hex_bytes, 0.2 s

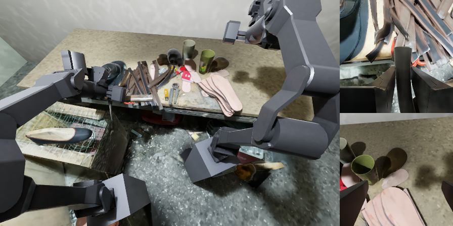R 286 275 482, 20 65 73, 97 0 -26, 85. L -252 436 367, 15 80 58, 97 0 -24, 15. Camera 555, 0 86 52, 100 0 0

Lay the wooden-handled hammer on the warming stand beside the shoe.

80080080080080080001371757374F957822631FFF
